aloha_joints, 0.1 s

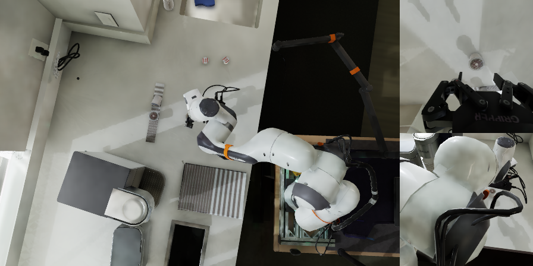R joints -58 21 24 -111 -5 144 -15, 560 -377 103, 23 -7 -97, 31 95 1, 77. Camera 508 -186 1429, 0 -8 -100, -100 -4 0
[-1.006, 0.364, 0.419, -1.939, -0.089, 2.512, -0.262, 0.87]

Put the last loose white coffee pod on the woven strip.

[-1.016, 0.321, 0.424, -1.995, -0.076, 2.521, -0.261, 0.86]
